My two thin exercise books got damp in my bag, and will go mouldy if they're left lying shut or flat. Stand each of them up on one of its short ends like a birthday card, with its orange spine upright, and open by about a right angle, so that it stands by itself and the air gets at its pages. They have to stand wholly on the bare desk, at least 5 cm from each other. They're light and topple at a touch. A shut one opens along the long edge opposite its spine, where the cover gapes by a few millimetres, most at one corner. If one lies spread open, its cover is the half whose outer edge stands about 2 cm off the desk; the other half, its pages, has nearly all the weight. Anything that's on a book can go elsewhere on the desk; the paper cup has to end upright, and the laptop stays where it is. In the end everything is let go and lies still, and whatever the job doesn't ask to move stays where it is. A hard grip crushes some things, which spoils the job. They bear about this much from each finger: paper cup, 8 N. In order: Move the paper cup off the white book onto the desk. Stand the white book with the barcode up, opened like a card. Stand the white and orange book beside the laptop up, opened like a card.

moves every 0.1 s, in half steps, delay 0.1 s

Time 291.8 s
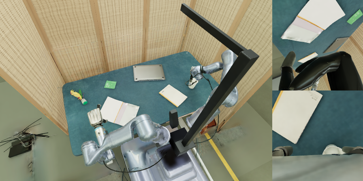C553 R608757473469595494532516593090e630658421 L438743379539571560453459578096e446681300

R472524427470544524500
R476532430468542523500
R482548432464540521500
R486560435462540521500
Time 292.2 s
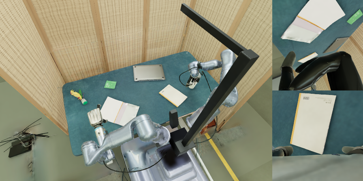C553 R604763459452586485553542574090e628661422 L438743379539571560453459578096e446681300

R481580442468534517500
R478592450473526512500
R483560468483512507500
R493520489496506504500
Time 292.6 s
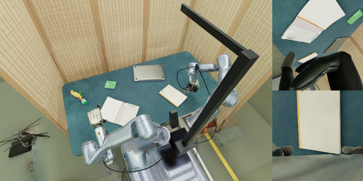C553 R601779449442578479560559553090e627670422 L438743379539571560453459578096e446681300

hold
hold
R496498500
hold
hold
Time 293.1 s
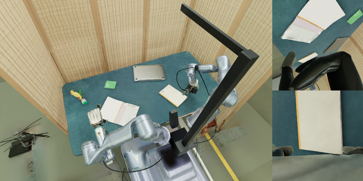C553 R601779449441578480560559553090e626672422 L438743379539571560453459578096e446681300

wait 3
R498516500
R498532500
R498534496
R502526496
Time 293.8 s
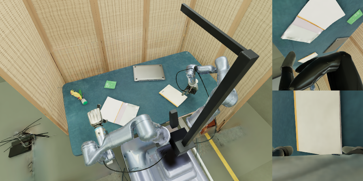C553 R600783449441578480560559554090e626674422 L438743379539571560453459578096e446681300

R502518498
R502514498
R502512498
R502512498
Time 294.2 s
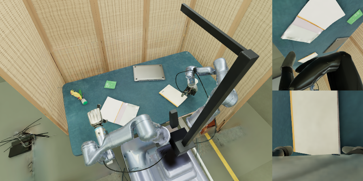C553 R600785449441578480560559554090e625676422 L438743379539571560453459578096e446681300

R502508498
R502506498
R504506498
R504506498
R502506498
R502506498
R502506498
R504506498
R504506498
R502506498
R502506498
R504506498
R504506498
R502502498
R502496498
R497498494
